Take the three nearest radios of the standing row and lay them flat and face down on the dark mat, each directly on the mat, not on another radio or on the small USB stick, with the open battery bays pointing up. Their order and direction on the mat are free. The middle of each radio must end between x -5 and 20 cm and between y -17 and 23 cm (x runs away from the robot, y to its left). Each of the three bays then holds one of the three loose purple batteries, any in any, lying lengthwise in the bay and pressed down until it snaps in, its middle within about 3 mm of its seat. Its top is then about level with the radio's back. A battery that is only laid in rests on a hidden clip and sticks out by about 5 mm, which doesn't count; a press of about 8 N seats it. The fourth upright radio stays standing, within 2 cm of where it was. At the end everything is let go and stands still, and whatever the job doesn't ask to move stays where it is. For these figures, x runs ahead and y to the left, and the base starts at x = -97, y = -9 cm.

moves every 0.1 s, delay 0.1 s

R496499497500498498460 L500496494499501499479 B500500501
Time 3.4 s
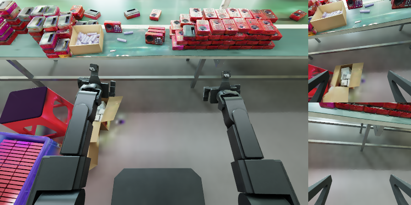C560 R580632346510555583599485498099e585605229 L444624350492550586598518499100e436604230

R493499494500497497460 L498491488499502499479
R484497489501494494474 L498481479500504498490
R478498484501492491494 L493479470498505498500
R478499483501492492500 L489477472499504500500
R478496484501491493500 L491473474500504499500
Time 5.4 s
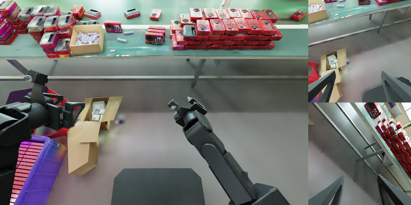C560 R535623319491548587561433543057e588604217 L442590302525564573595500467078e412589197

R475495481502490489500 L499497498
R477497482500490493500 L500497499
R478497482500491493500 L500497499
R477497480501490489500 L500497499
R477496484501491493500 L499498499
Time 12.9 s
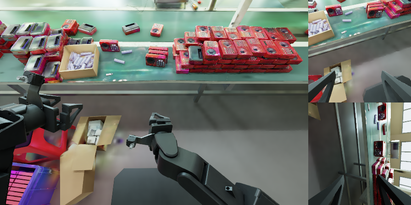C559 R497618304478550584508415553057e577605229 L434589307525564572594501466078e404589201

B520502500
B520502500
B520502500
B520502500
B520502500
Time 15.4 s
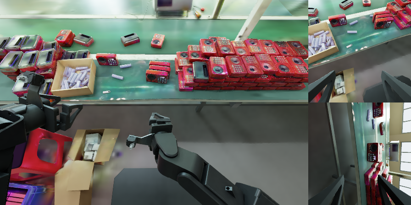C560 R499619305478550584508415552057e578606230 L436590307525564572594501466078e405590202

B520502500
B520502500
B520502500
B520502500
B520502500
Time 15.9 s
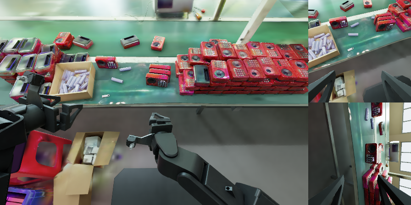C560 R500621302479550584508415552057e578608225 L437592304526564572594501465078e405591200

B520502500
B520502500
B520502500
B520502500
B520502500
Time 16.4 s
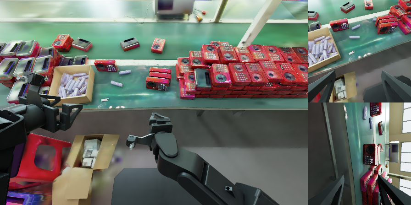C560 R497617299477550584507415553057e577604224 L434588300525564573594501467078e404587195

B520502500
B520502500
B520502500
B521502500
B521503500
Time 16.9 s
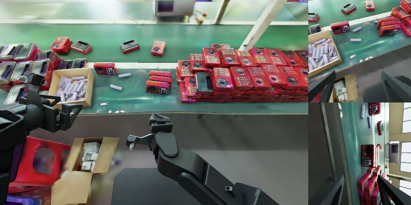C560 R498619302477550584507415553057e579606228 L435590303524564573595501468078e406590198

B521503500
B520502500
B520502500
B520502500
B520502500
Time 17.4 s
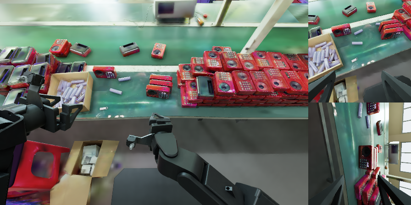C560 R496619304478550584508415552057e575606228 L433590306526564572594501466078e402589201

B520502500
B520502500
B520502500
B520502500
B520502500
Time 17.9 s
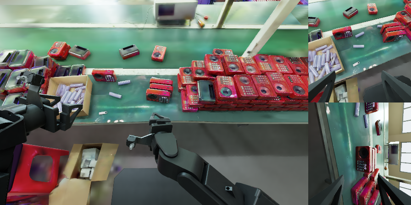C560 R498617303477550584507415553057e578604229 L435588305525564573594501467078e406587200

B520502500
B520502500
B520502500
B520502500
B520502500
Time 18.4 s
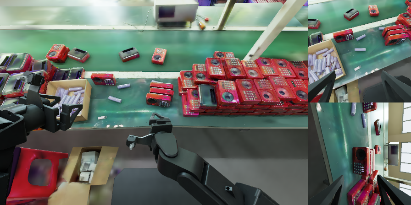C560 R495620304478550584507415553057e574607229 L432591306525564573594501467078e402591201

B520502500
B520503500
B520503500
B515502500
B511502500
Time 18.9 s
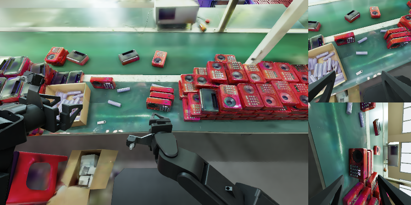C560 R498620302479550584508415552057e577607225 L435591305526564572594501466078e404591199

B506501500
hold
hold
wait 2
R496503507497500500500
R492505514495500501500
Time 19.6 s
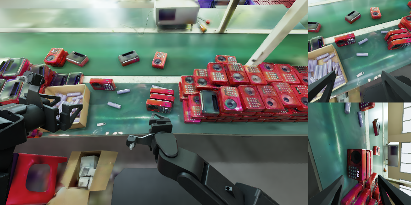C559 R495619301478552583507416554057e572605227 L433589304526564572594501465078e401589199

R487505528493501502500
R486511534489502502500
R486513537488503501500
R492510524493502500500
R493510521494502500500
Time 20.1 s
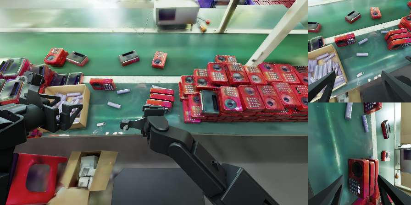C559 R488621314476562575512425565057e563606236 L433589304526564572594501465078e401589199

R492514518491501500500
R491511524492502501500
R491505522495502501500
R495508515494501500500
R495510510494501500500e497496516
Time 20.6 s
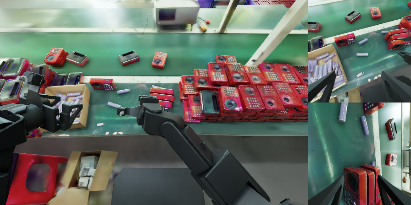C559 R484625321476570567513434574057e557606244 L433589304526564572594501465078e401589199

R498505509e501497514
R498504507499499499500
R497507504497499500500
R496508506496500499500
R497506508497500499500
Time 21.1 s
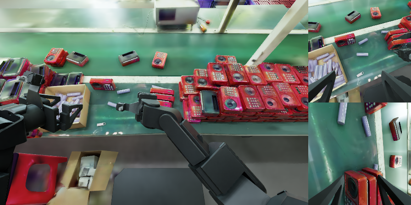C559 R484627325476573564513437576057e556604249 L433589304526564572594501465078e401589199

R495503509497501501500
R497503506e501496512
R498503504e503497510
R500503502
R504507500
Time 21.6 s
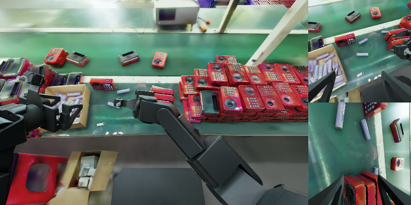C559 R481626327475573563515439578057e555603252 L433589304526564572594501465078e401589199

R504507500
R503506499
R502504500
R501502500
hold
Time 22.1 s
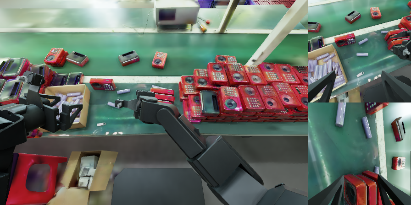C559 R482627327476574562515439578057e556603253 L433589304526564572594501465078e401589199

hold
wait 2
R503505503492497501500
R506509506484495502500
R512507518484500502500
R507506518483502503500
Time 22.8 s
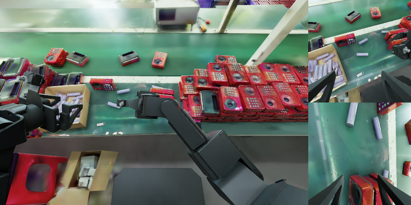C559 R484631328471584547511454588057e556601257 L433589304526564572594501465078e401589199

R501511508481502503500e492491522
R496510504481502503500e491490522
R499511504483500501500
R497510502483501503500
R501505499487501503500
